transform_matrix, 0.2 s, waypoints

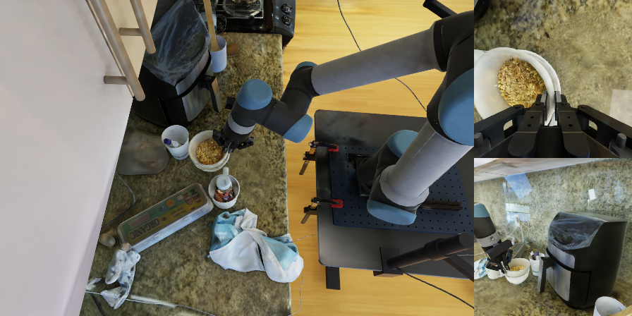R 512 -22 105, 25 -1 -97, -97 0 -25, 8. Camera 452 443 949, 3 -45 -89, -100 -7 0
matrix: -0.003 -0.969 0.248 0.512 -1.000 0.001 -0.006 -0.022 0.005 -0.248 -0.969 0.105; gripper: 0.008

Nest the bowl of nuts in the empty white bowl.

matrix: -0.003 -0.971 0.240 0.510 -1.000 0.002 -0.004 -0.021 0.003 -0.240 -0.971 0.097; gripper: 0.003
